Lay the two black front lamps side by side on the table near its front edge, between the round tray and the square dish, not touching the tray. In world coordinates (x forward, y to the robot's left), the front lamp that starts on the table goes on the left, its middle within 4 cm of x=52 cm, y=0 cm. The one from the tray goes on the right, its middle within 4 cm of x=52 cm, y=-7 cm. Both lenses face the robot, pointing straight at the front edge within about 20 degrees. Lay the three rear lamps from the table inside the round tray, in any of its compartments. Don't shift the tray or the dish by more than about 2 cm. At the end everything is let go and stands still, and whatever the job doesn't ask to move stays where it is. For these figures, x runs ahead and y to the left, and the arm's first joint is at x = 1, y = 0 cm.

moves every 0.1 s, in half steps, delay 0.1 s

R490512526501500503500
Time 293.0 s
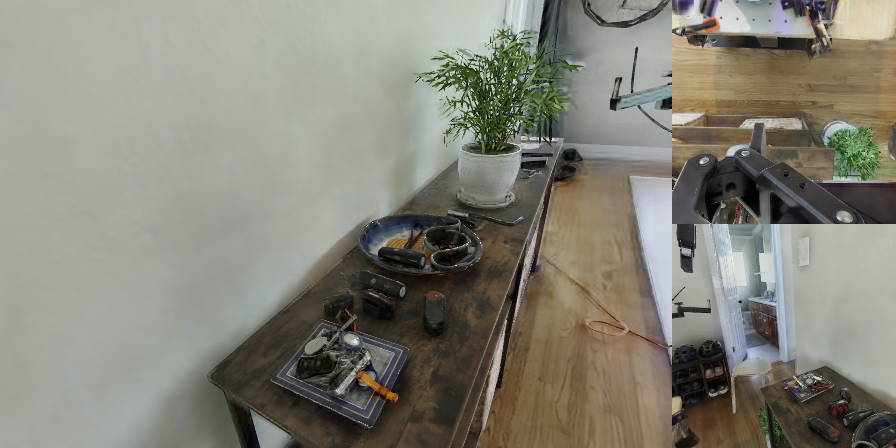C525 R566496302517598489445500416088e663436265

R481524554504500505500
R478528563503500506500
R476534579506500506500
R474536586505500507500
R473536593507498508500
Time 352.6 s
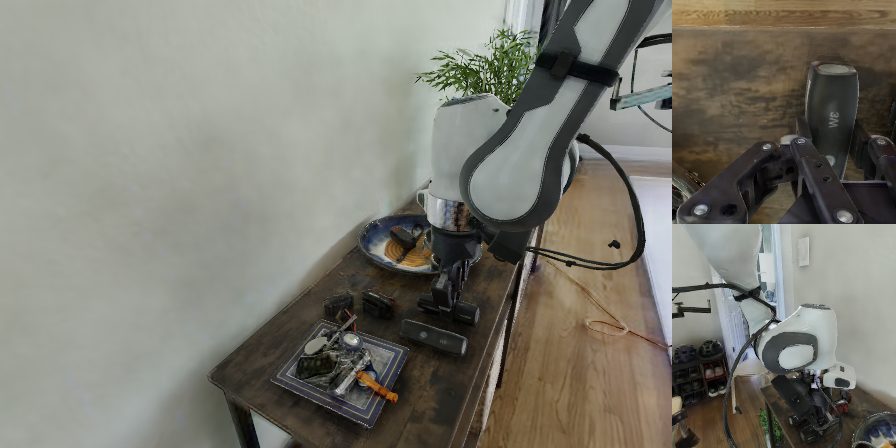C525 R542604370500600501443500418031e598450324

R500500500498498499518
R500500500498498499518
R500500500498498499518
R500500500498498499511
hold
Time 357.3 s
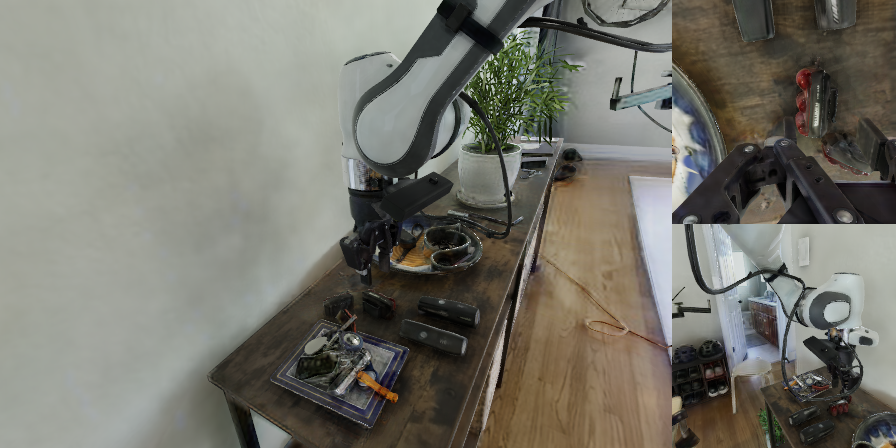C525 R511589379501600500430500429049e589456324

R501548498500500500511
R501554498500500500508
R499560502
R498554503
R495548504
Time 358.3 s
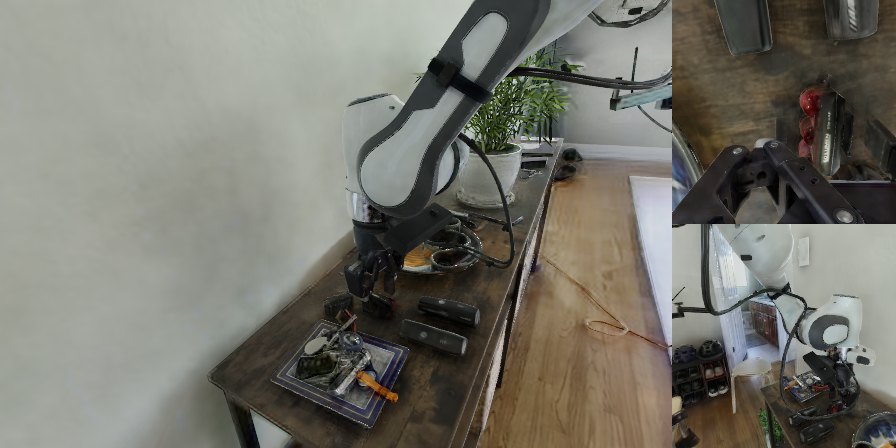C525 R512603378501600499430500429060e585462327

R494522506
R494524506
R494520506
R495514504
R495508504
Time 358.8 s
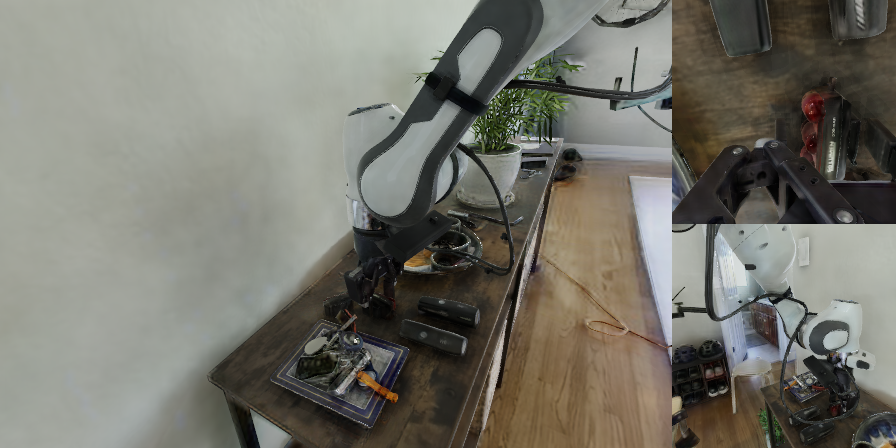C525 R512606379501600498429500429060e584464328

R495504504
R495502504
R495502504
R498504503
R498504503
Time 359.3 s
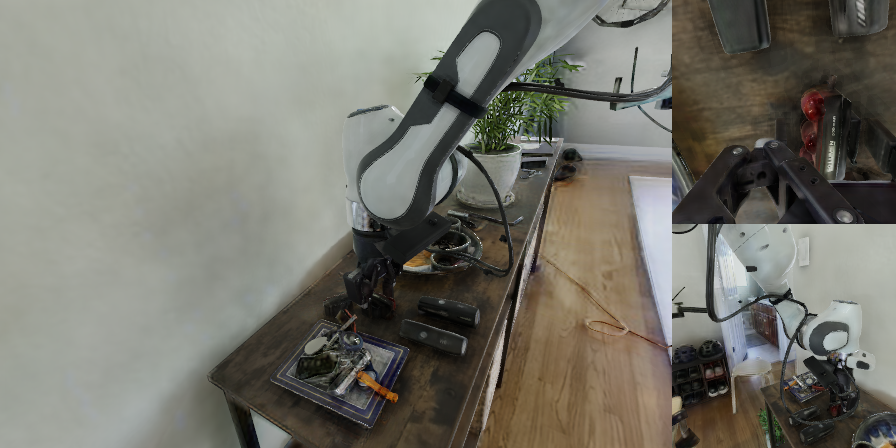C525 R511606379501600499430500429060e584464328

R501504503
hold
hold
hold
hold
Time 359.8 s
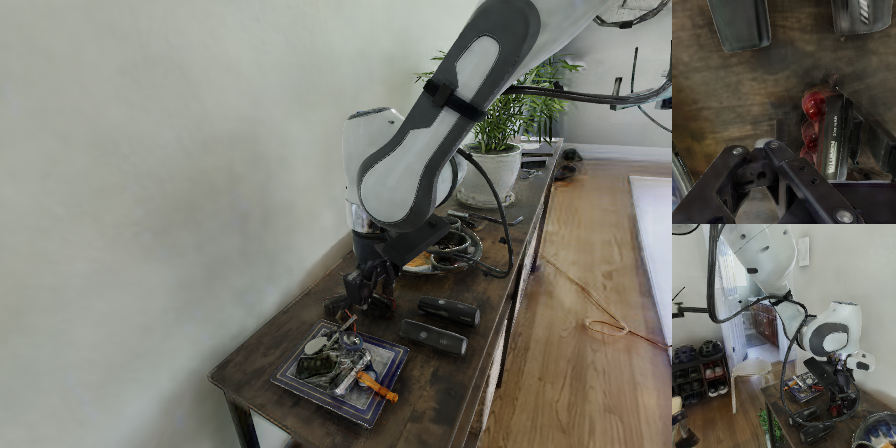C525 R511607379501600500430500429060e583465328

hold
R500498500500500500460
R500498500500500500460
R500498500500500500460
R501498498500500500460
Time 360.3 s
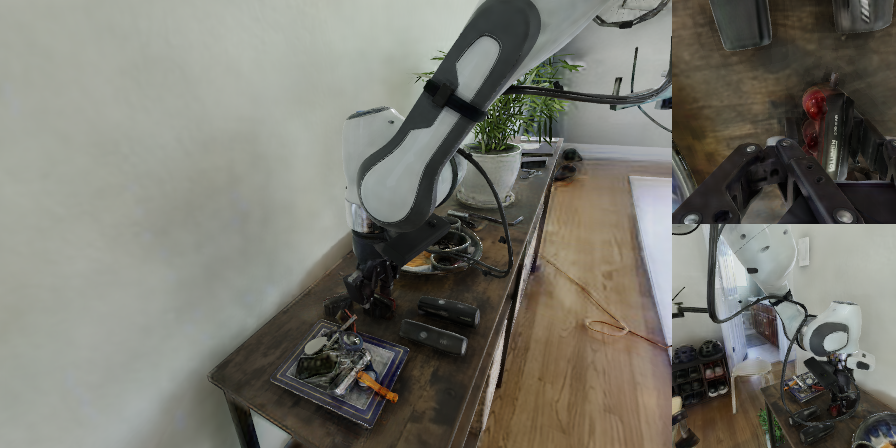C525 R511607379501600500430501429039e583465328

R501500498500500500461
R501500498500500500461
R501500498500500500461
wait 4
R501460498
R501420498
R512382516500486500490
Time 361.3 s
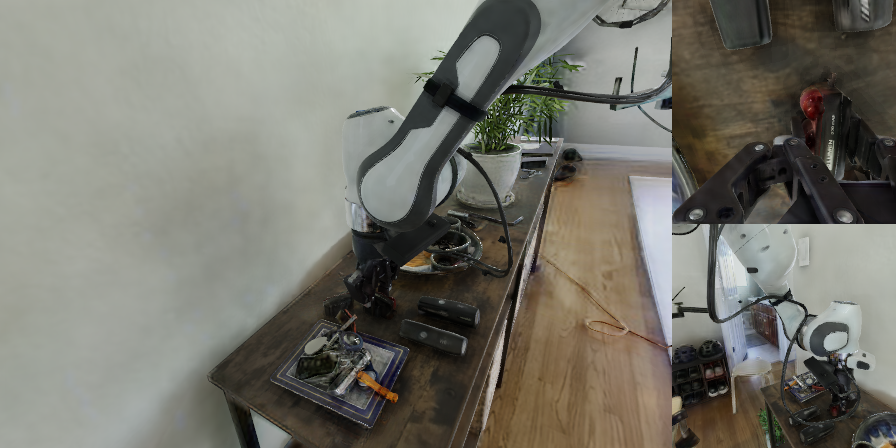C525 R510605380500600501430500429039e585463327

R526354526498472499490
R548376545497464496490
R563410559496462495490
R570446567495462497490
R556476543493472496490
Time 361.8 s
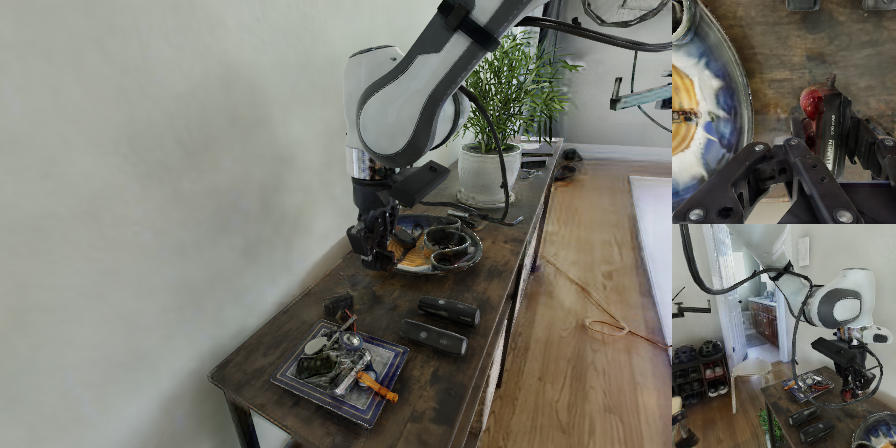C525 R515585391500600503442502418039e591456326

R549488544492472498490
R543492550492470498490
R544492561494466499490
R532494553494474499490
R533510555494472499490
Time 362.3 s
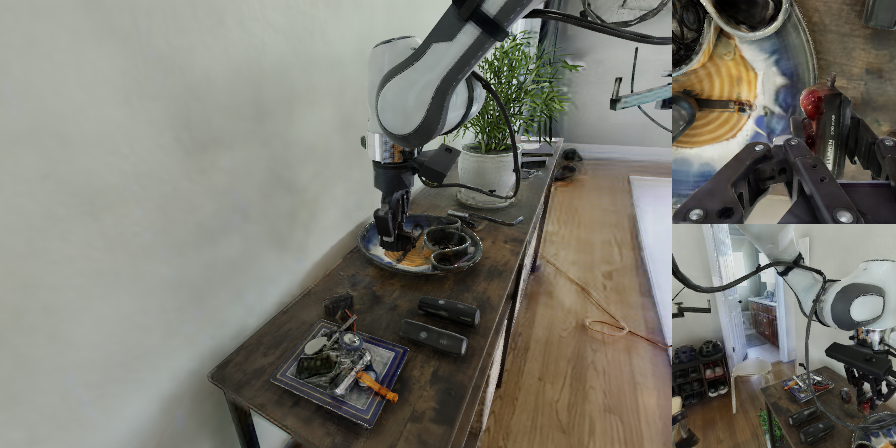C525 R523584401500600503454503411039e595456330

R531524559494470499490
R533534564494466499490
R524530550494474499490
R513540535494480499490
R501544519494484499490
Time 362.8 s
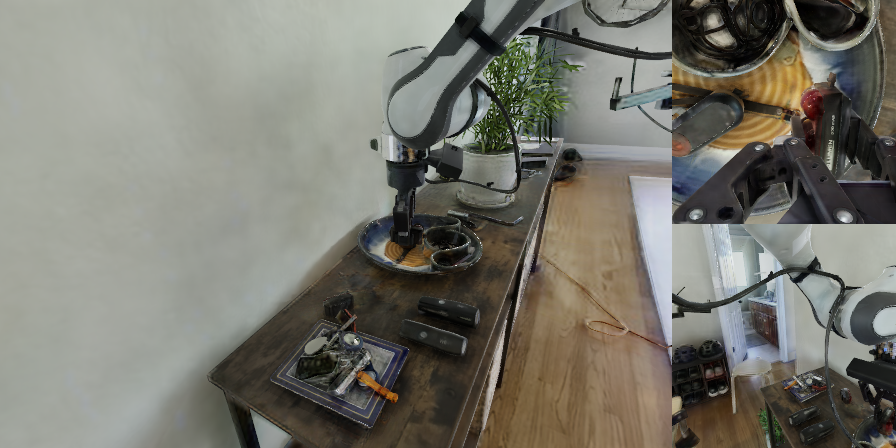C525 R531590412501600503469503405039e597460336

R494546510495486502490
R493544508495488502490
R493536512496490503490
R493528512498492503490
R492522514498494503490
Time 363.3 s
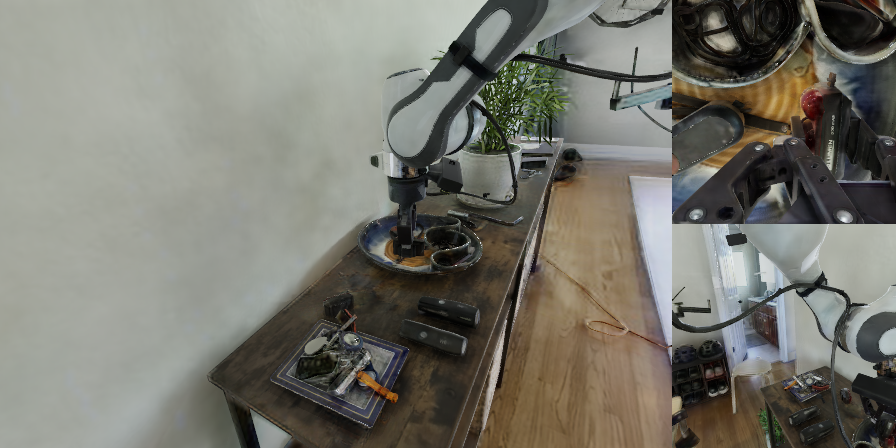C525 R531598412502600501473502404039e595465339

R491520511498494503490
R492518509497494505490
R492518509497496505490
R492518509499496506490
R492512509500496504490
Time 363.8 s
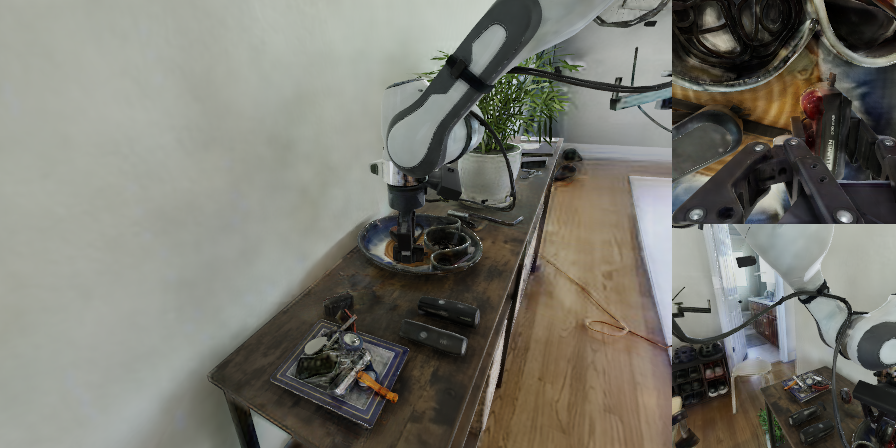C525 R531601412502600501473502404039e595467340

R493506508498496503490
R493502508498496503490
R493500508498496503490
R493498508498496503490
R493500508498496503490
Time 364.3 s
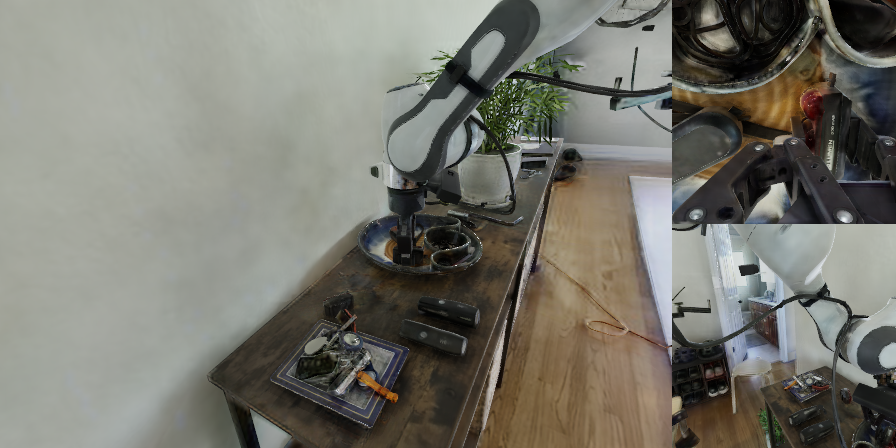C525 R531602413502600501474502404039e595468341

R494500506
R496500503
hold
hold
hold
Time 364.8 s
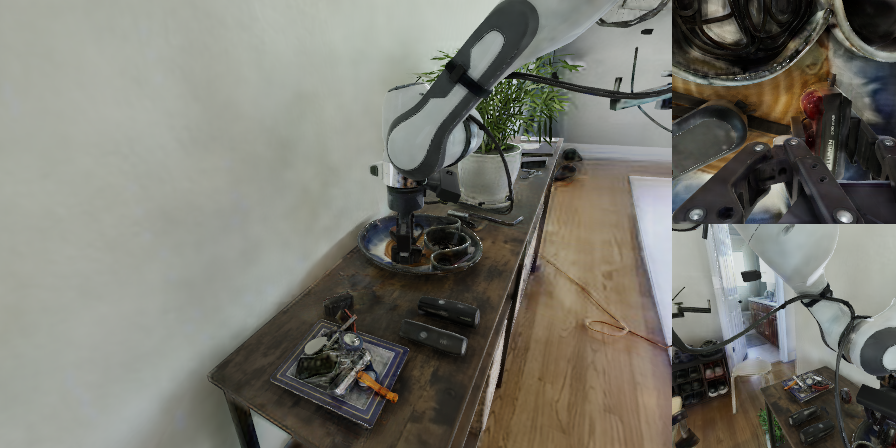C525 R531602414500600501475501403039e595469342

hold
hold
hold
hold
R503500499500500500515
R503500499500500500515
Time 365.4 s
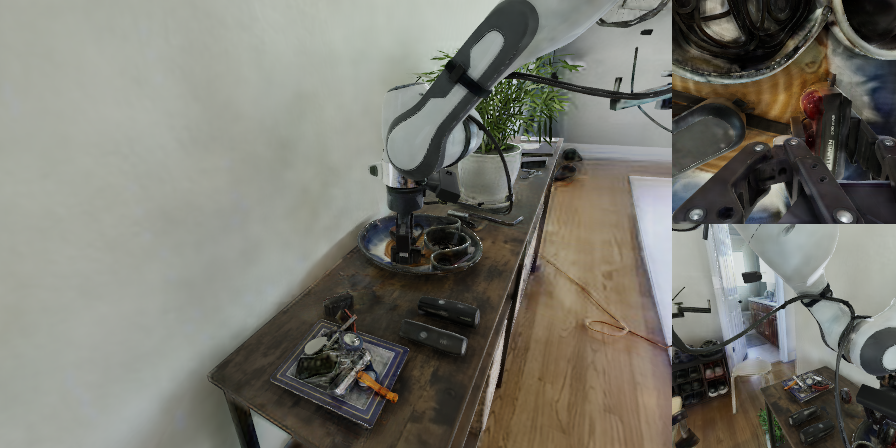C525 R530602414500600501475501403039e595469342

R503500499500500500515
R503500499500500500509
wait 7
R501462498
R500424496
R474400474499488502500
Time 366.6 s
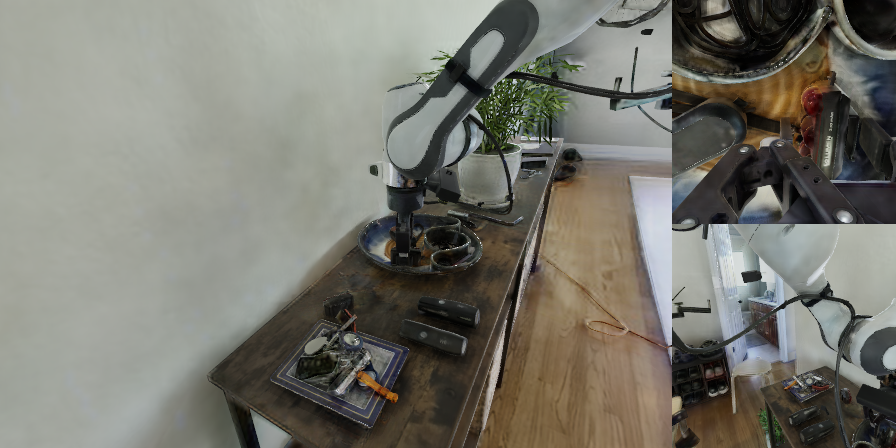C525 R530600414500600501475501403054e595467341

R451388449499474502500
R433416428499466502500
R427452418499466502500
R430484417499466502500
R456500440500476500500
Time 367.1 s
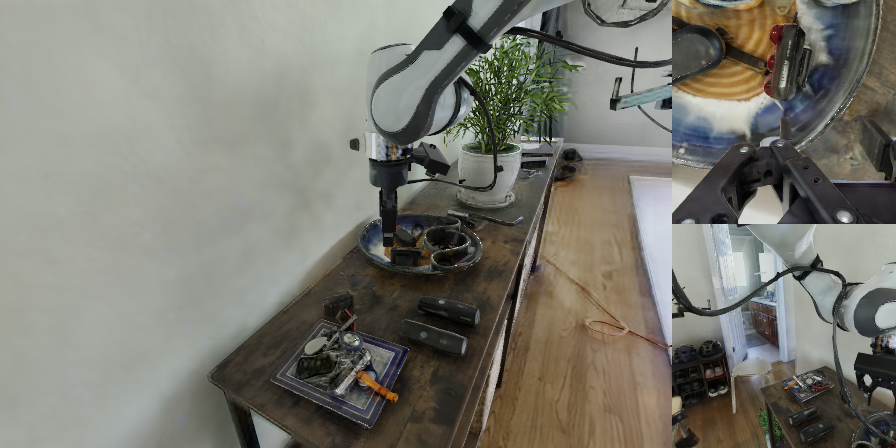C525 R517586405496600500493500400054e596461336

R458504449501478498500
R450504454503476499500
R437506449503470502500
R449506460503478502500
R445508460503476502500
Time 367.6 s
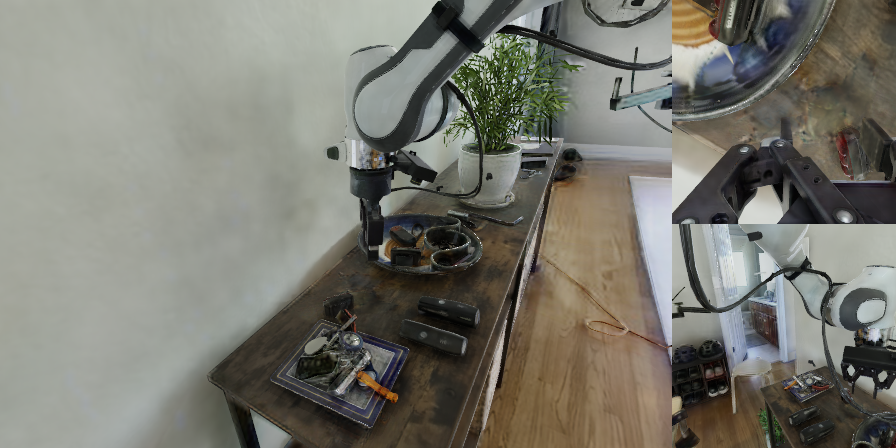C525 R508587394495600498508498400054e593461334

R443510466503478502500
R440510468505476503500
R441510471505480503500
R450510483505484503500
R456508489505486503500
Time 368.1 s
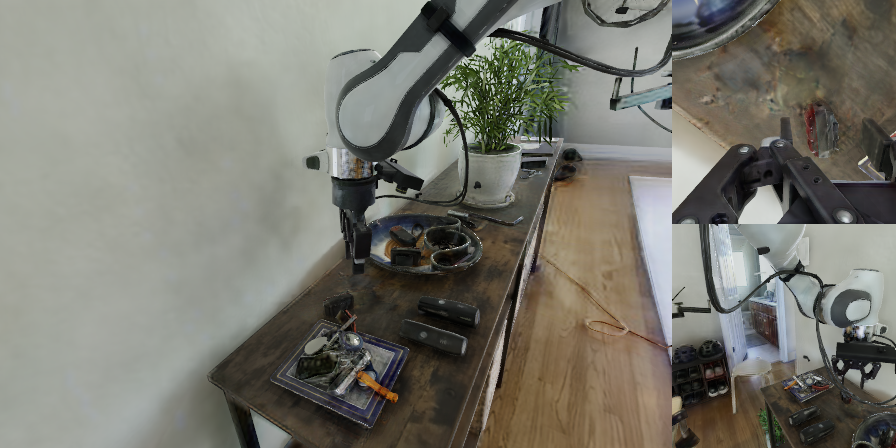C525 R501588386495600497520498402054e590462333

R462508495505488503500
R464508495505490503500
R465506496503490502500
R465506496504492500500
R467506497504492500500
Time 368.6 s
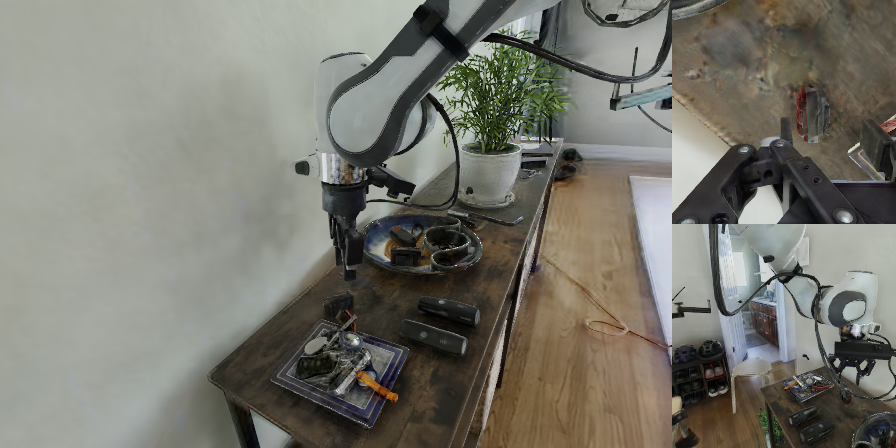C525 R497588383494600497526498403054e589464332

R468506496504492500500
R472506496504492500500
R478504499504494500500
R482504504
R485504506
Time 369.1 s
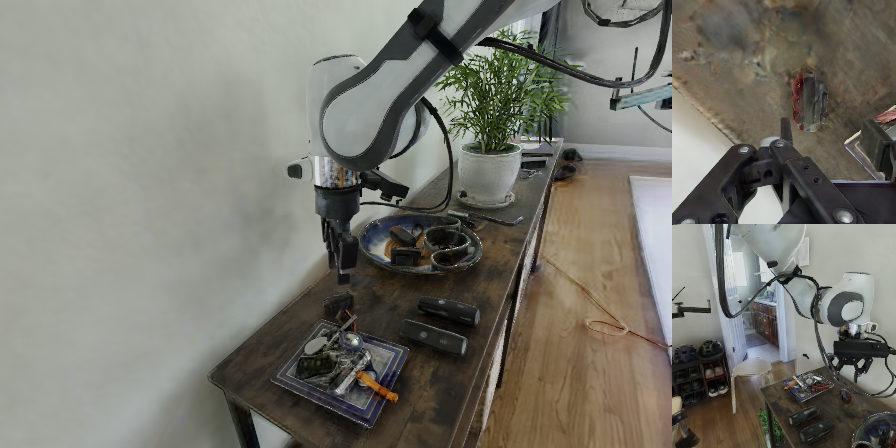C525 R494589382493600497528499404054e588465332

R484504507
R484504507
R485504506
R489502503
R495502502
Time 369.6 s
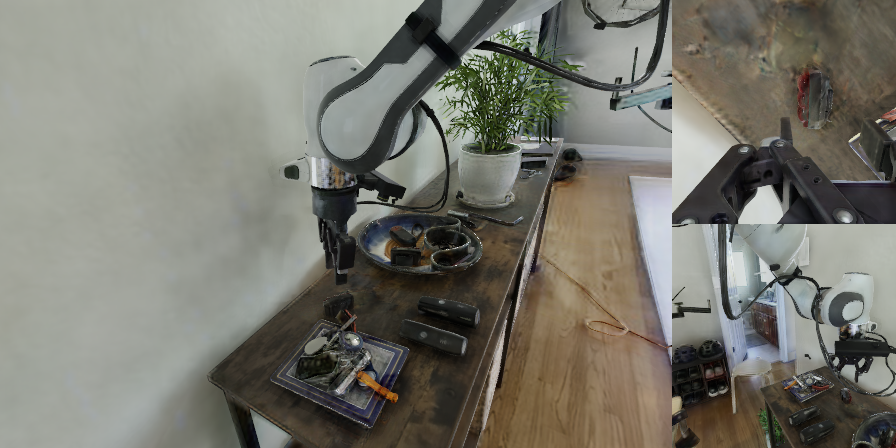C525 R493589383493600498531500405054e587465332

hold
hold
hold
hold
hold
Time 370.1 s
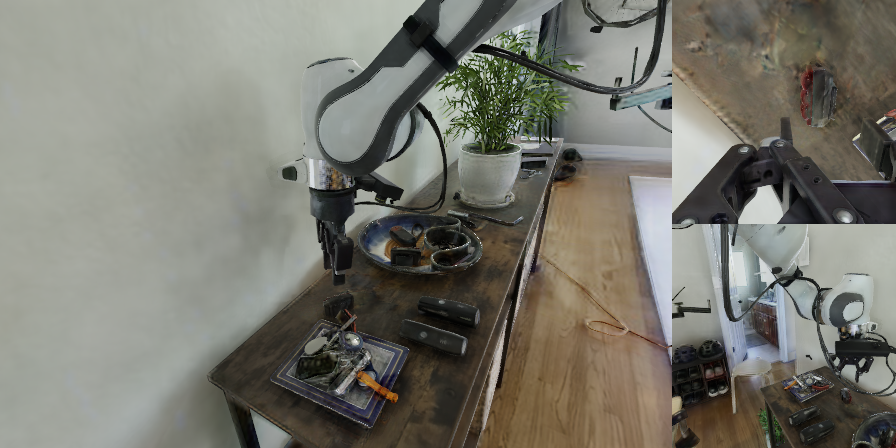C525 R492589383493600499530501404054e587466333

hold
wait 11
R504526497500494496500
R505548496501490494500
R503554495501490494500
R502562497500492496500
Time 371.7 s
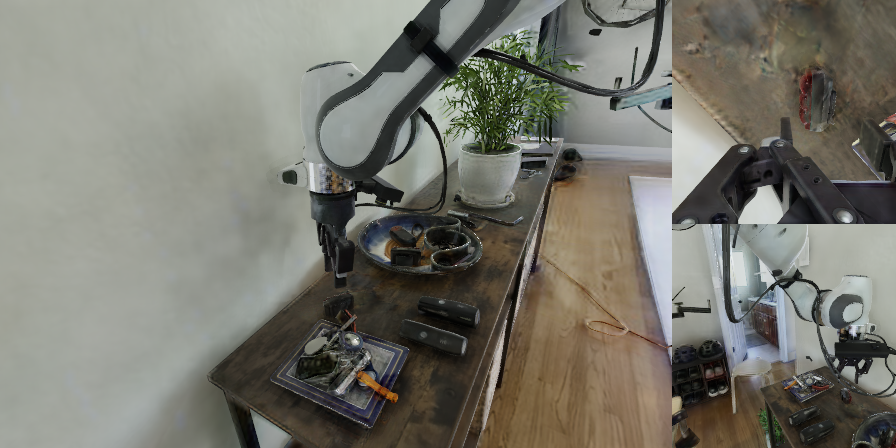C525 R493593382496600499532500405054e586467333

R496558503501494498500
R491552511
R488546516
R486536517
R486532517
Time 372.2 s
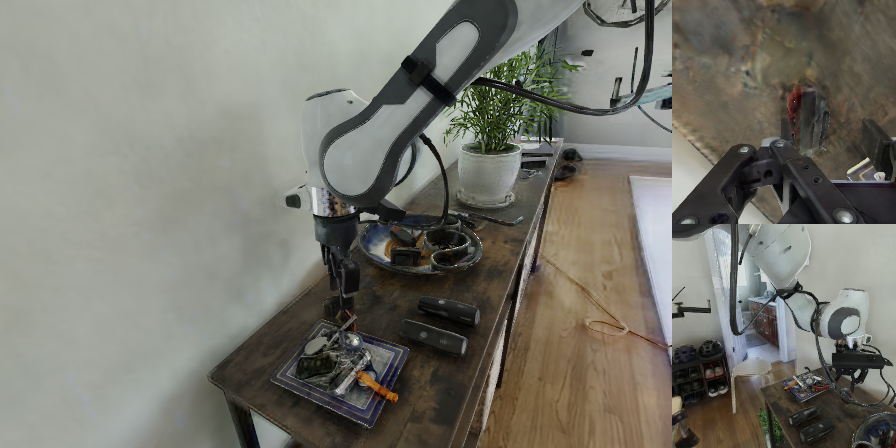C525 R495600380498600497533498406054e584471334

R484530516
R484530516
R484530516
R487532515
R487528515
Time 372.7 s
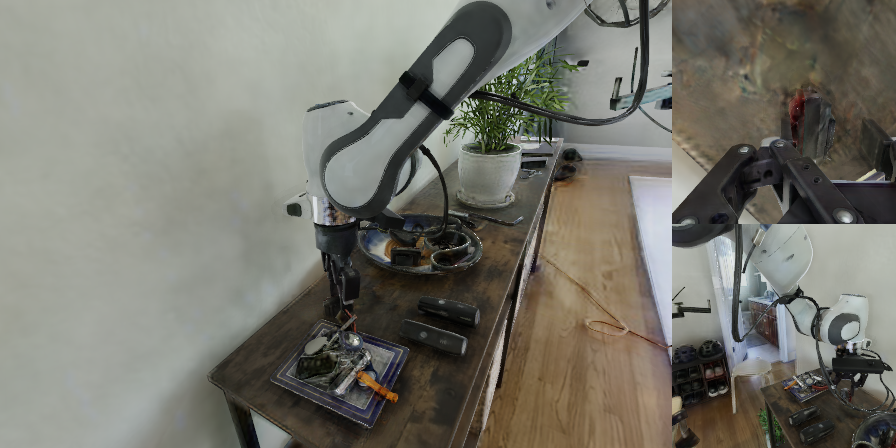C525 R495604380498600497533498406054e583473335

R487522515
R487516515
R486512517
R487510515
R489510512
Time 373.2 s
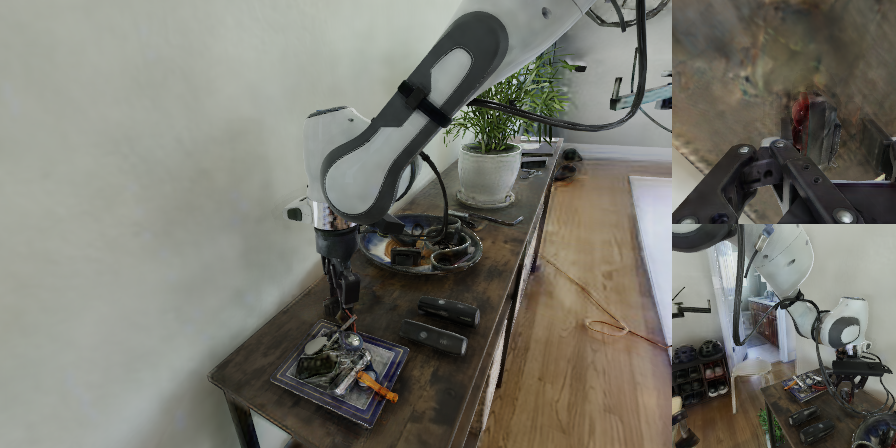C525 R494606381497600498533499406054e582475335

R492508507
R495506504
hold
hold
hold
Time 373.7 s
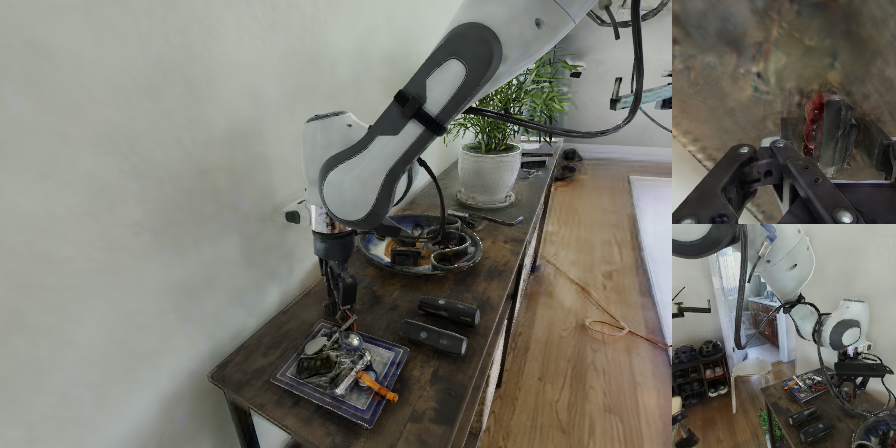C525 R493607382496600499535501406054e581476335

hold
R502498497
R502498497
R502498497
R502498497
R502498497
R502498497
R502498497
R502498497
R502498497
R502498497
R502498497
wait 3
R503498499501500498460
R503498499501500498460
R503498499501500498460
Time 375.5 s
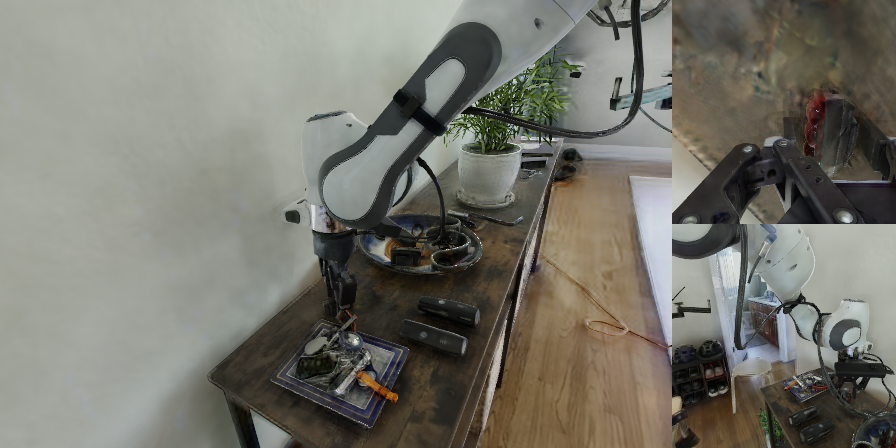C525 R493607382496600499534500406041e581477335

R503498499501500498460
R503498499501500498468
R503498499500500500468
R502498501500500500468
hold
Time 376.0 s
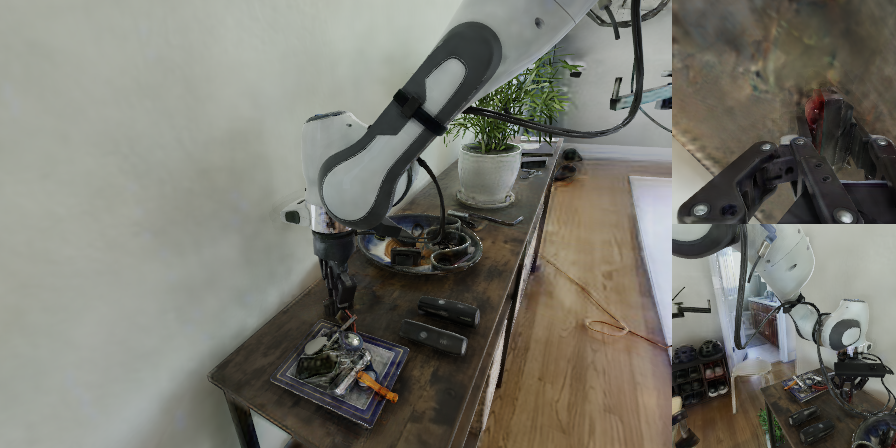C525 R493607382496600499534500406032e582476335

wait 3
R502464501
R502426501
R508394509498514499490
R517378514498528499490
R532394532497540498490
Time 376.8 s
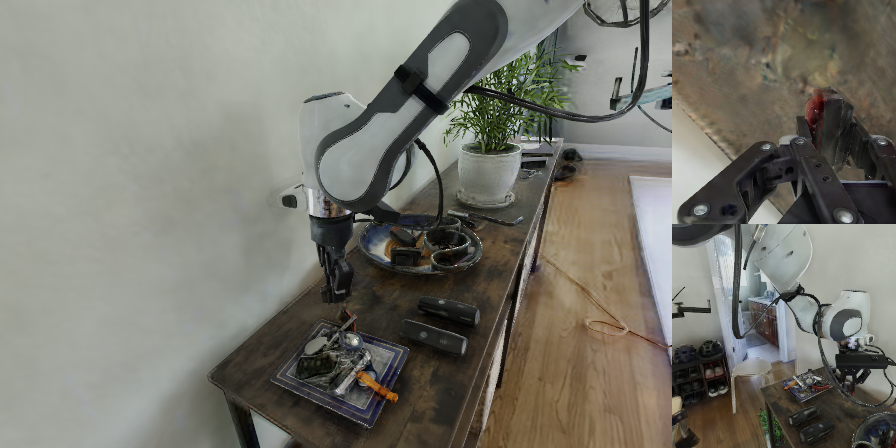C525 R492598384496600500532502405032e583472334

R544418548497544498490
R543452545497538496490
R546478556497538498490
R548496562497540498490
R540502555497536498490
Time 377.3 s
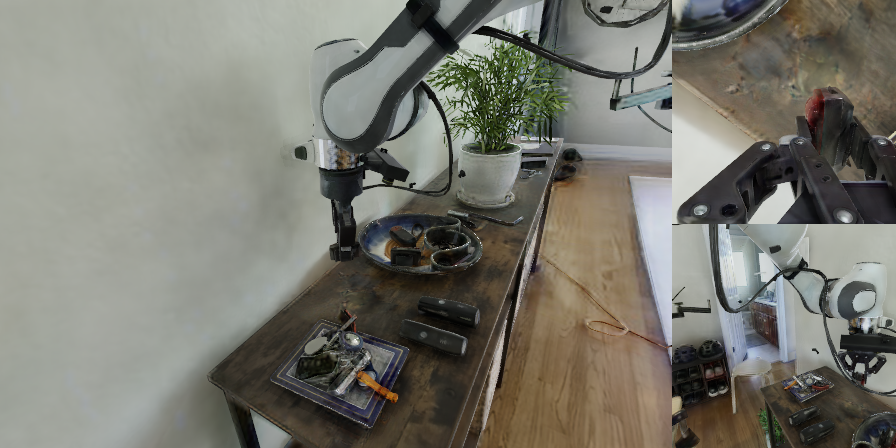C525 R499584393496600501510502400032e588464332

R541502562498538499490
R541502567497540501490
R532500562497536501490
R532500569497538501490
R531500575497540501490
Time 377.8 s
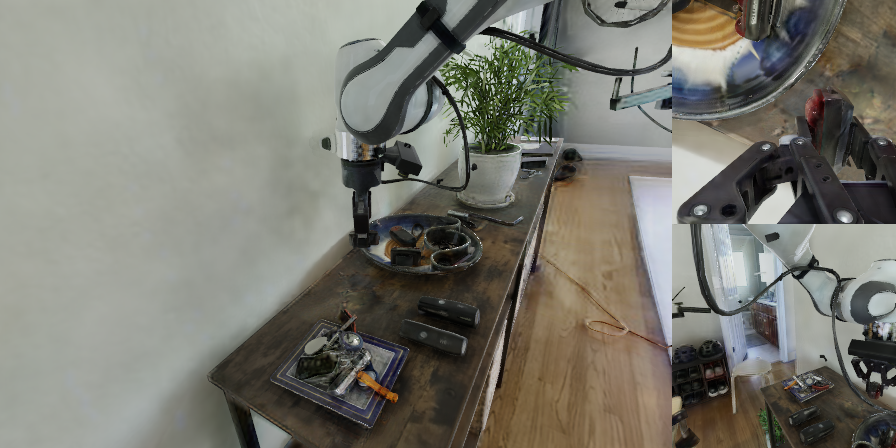C525 R509584406497600502485502401032e591464335

R524504567497536501490
R526510572497538501490
R525518578497540501490
R520520571496536500490
R519538573496538500490
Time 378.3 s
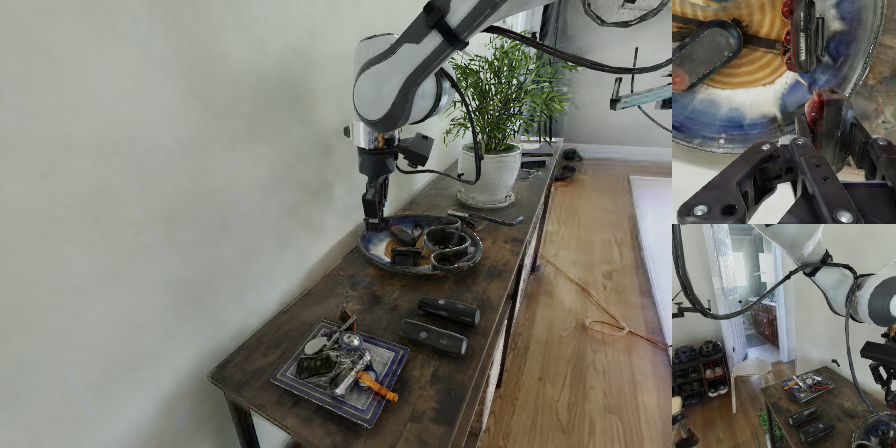C525 R517582418497600503463502407032e593466338

R518552570497540501490
R513556562497536501490
R504566546497526501490
R493566533497518501490
R486564524499512502490
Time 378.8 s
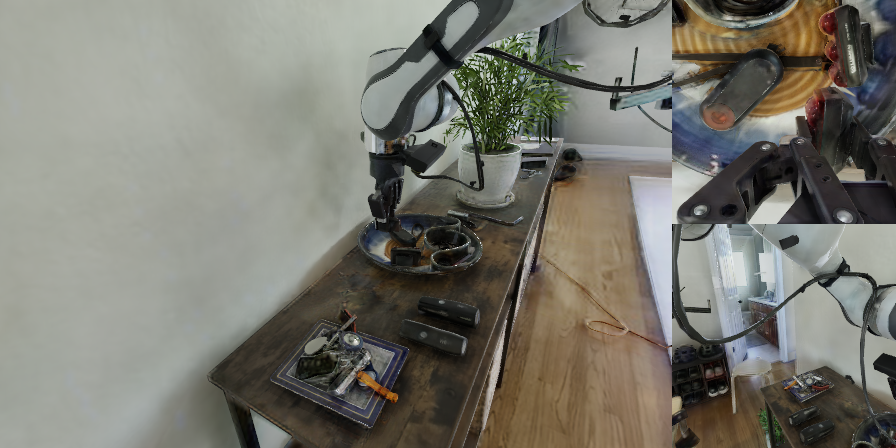C525 R523590426498600502447501415032e592472342

R484558521499510502490
R484548521501508503490
R483542522503506504490
R481538521503506504490
R482536520503504504490
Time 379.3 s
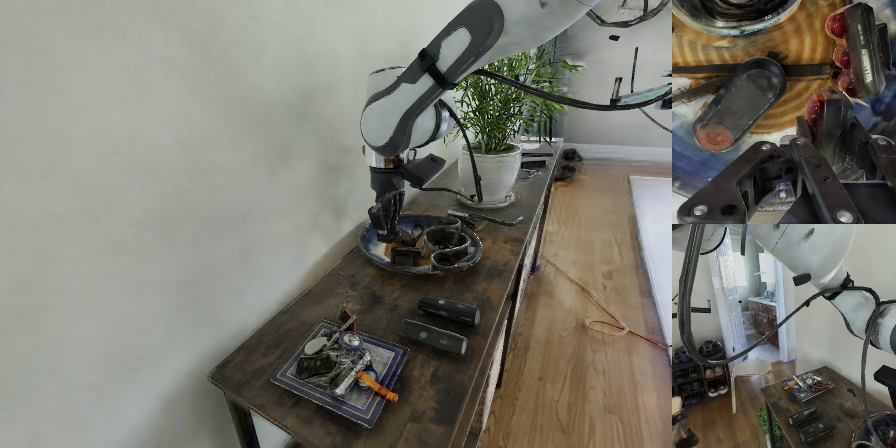C525 R523596426499600501445500416032e591476344

R483536518503504504490
R483538518
R483534518
R483528518
R483524518
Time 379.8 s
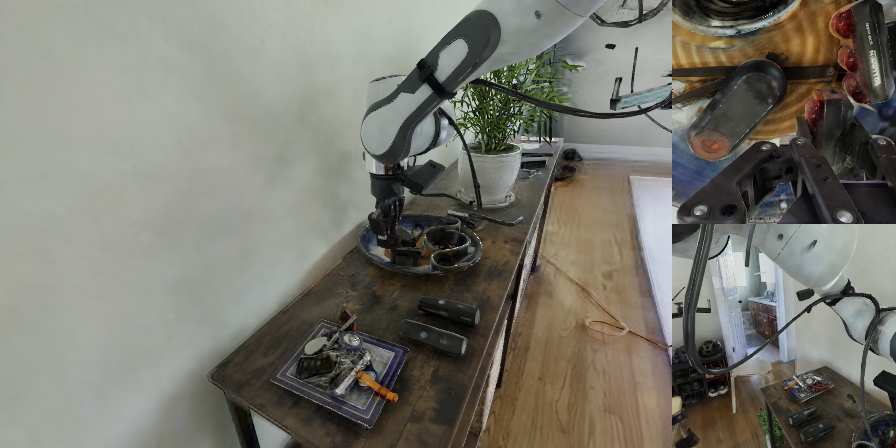C525 R523599426499600501445500416032e590478344

R483520518
R484518516
R487516515
R490514510
R493508505
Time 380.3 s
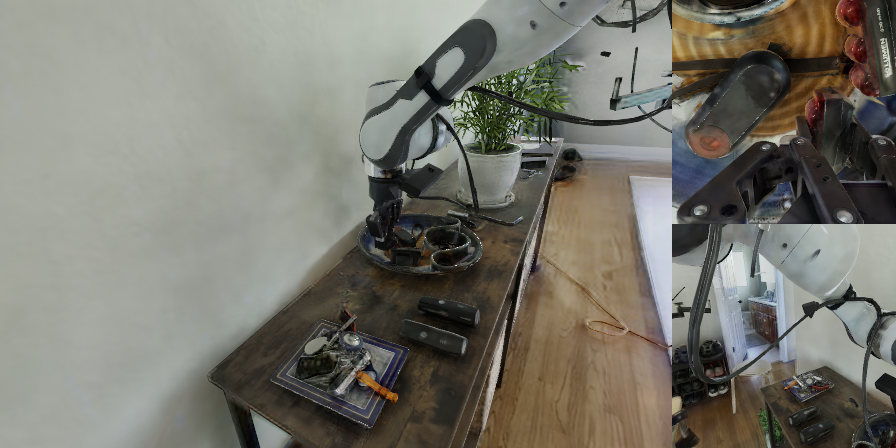C525 R521602428498600502444500417032e590481345

R496502503
hold
R499494497
R500496496
R503496495
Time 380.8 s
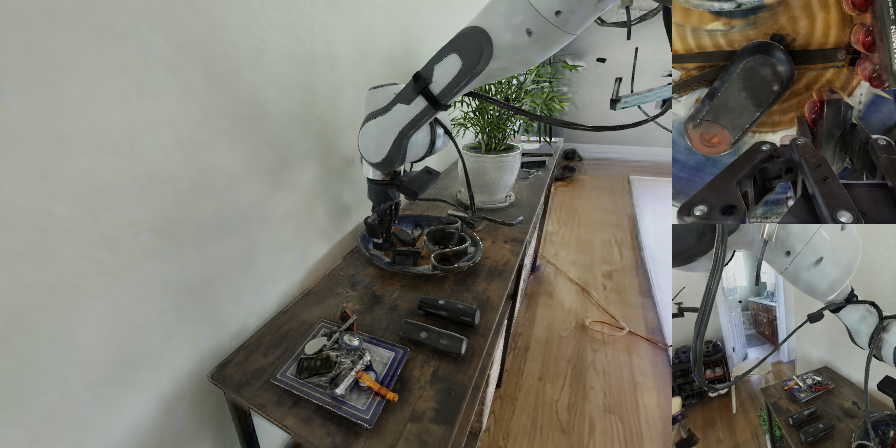C525 R520602429497600503444501417032e589482346

R503498495
R503498495
R503498495
R503498495
R503498495
R503498495
R503498495
R503498495
R503498495
R503496495
R503496495
R502496497
R501496498
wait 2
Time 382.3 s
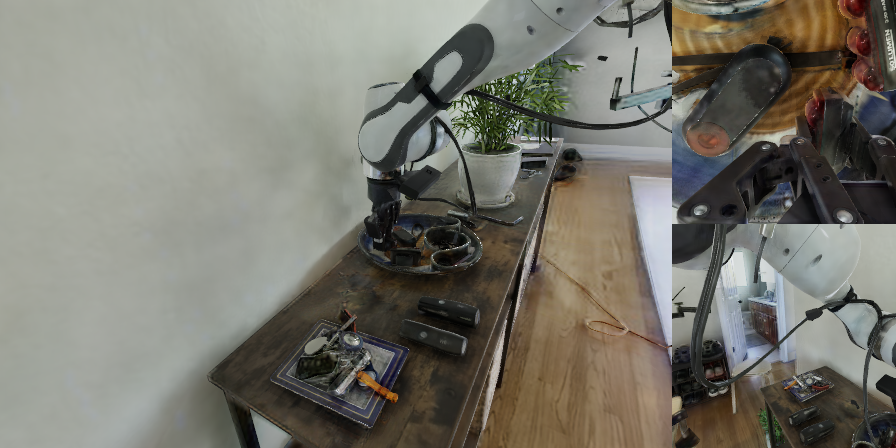C525 R520602429497600502444500417032e589482345

hold
hold
R502502501500500500515
R500502500500500500515
R500502500500500500515
R500500500500500500508
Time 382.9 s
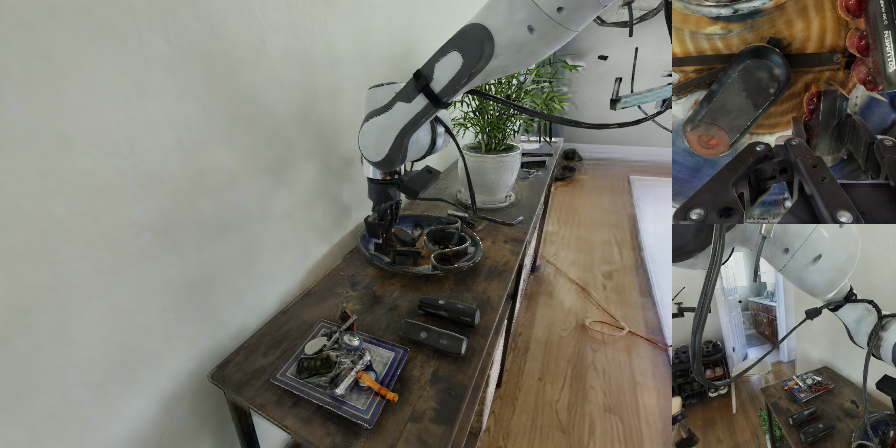C525 R520602428498600502444500417047e589481345

hold
hold
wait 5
R500460500
R500420500
R508378491
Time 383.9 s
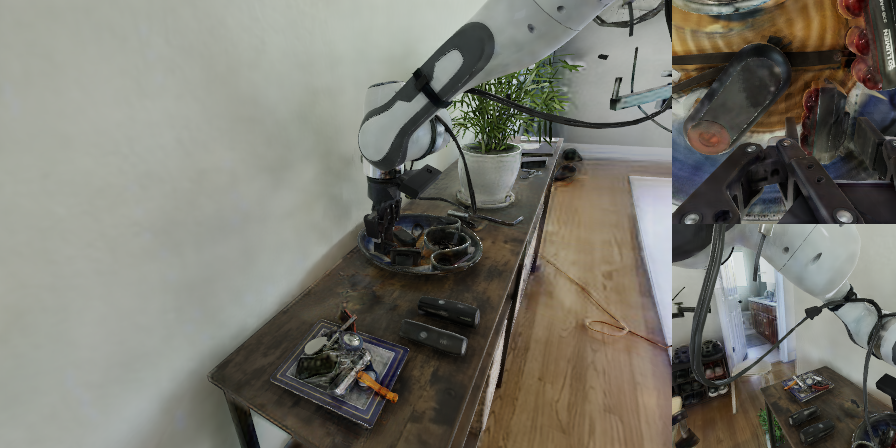C525 R520599429497600503444501417047e590478344

R515352477
R530348450499500502500
R542354430
R556370405
R566382390499500502500
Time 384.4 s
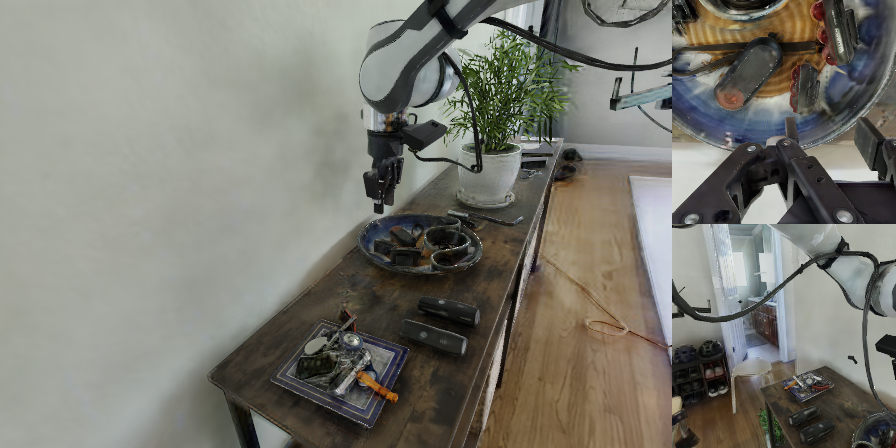C525 R522572424496600504444501417047e596462336

R574390381
R576392378
R575392379
R573392383503502504500
R572392384
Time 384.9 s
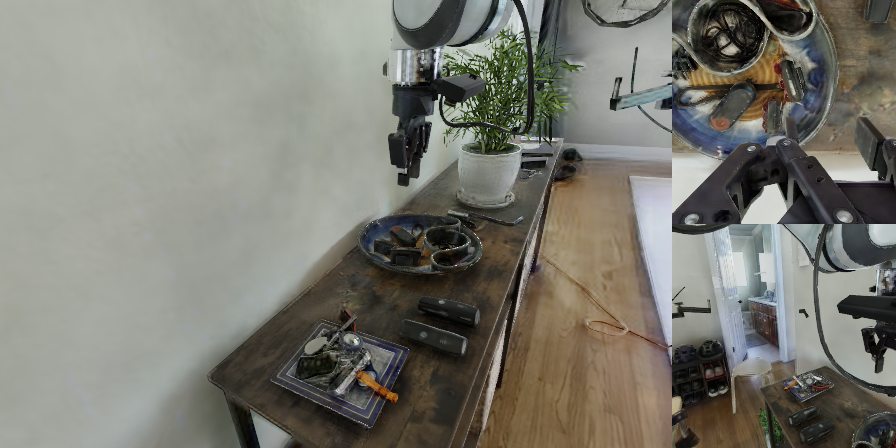C525 R533552405495600503444500417047e609442319

R571392386503502504500
R561404399
R554416413
R535446442
R519472467
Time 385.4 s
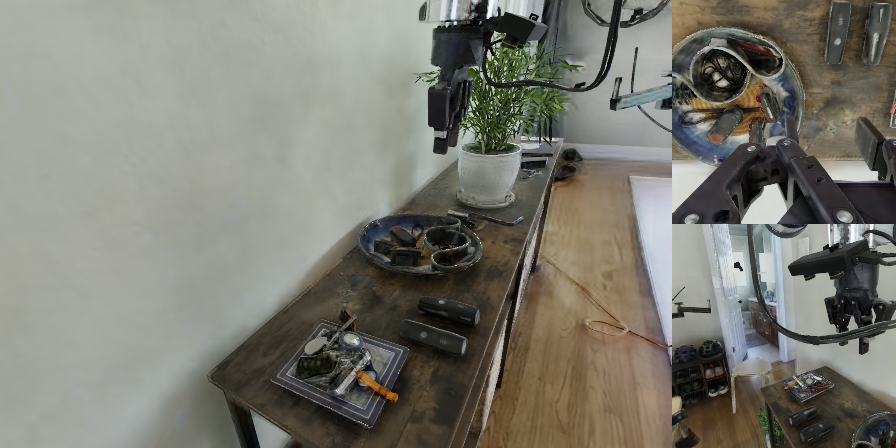C525 R543535388494600505444500417047e621432301

R505492487
R499500497
R494502503
R493498505
R492498507
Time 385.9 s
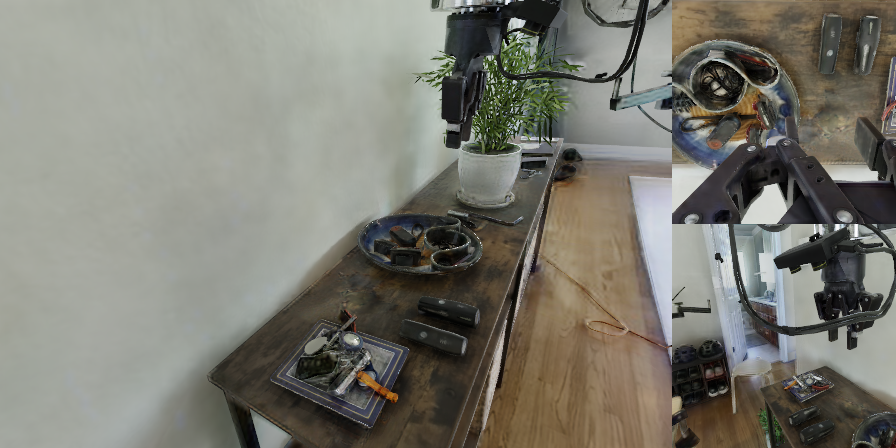C525 R545534385494600504443500418047e624430297

R492498507
R493498508
R493498508
R494498506
R495500504
R498502503
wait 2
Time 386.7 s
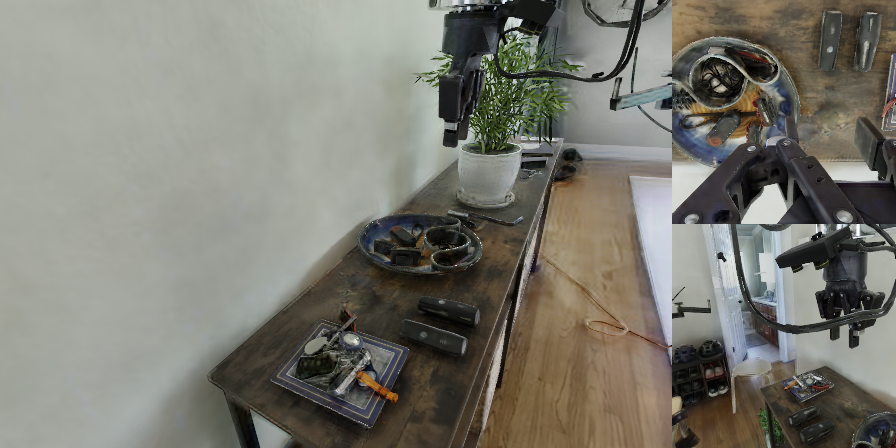C525 R544533386494600505443500418047e624430297

hold
hold
hold
hold
hold
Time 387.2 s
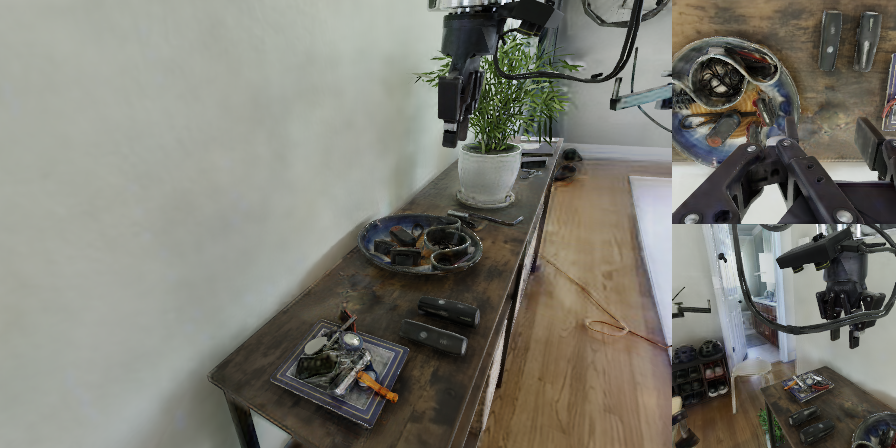C525 R544534386494600504443500418047e624430298

hold
hold
hold
hold
hold
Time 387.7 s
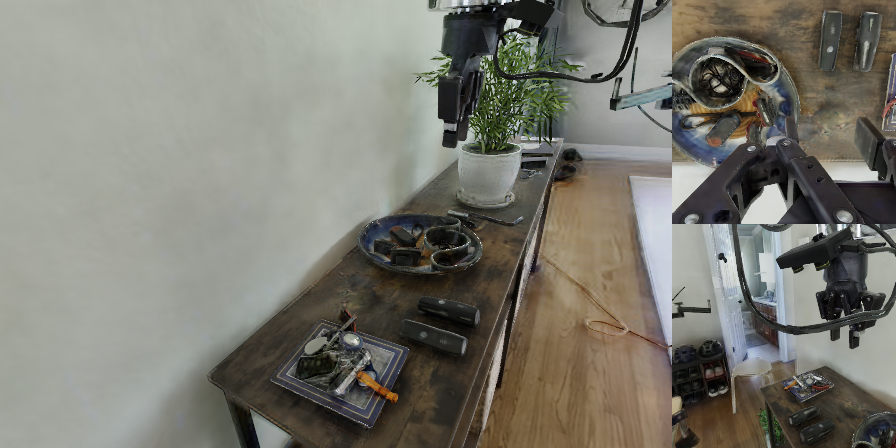C525 R544534386494600504443500418047e624430298

hold
hold
hold
hold
hold
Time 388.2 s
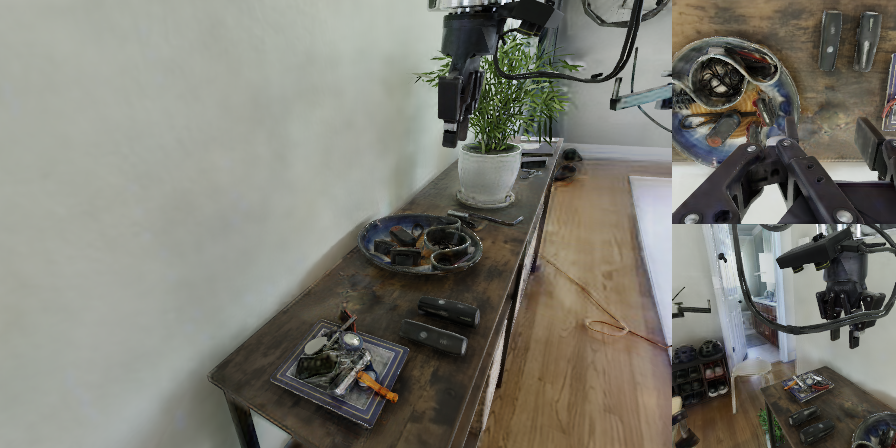C525 R544534386494600504443500418047e624430298

done
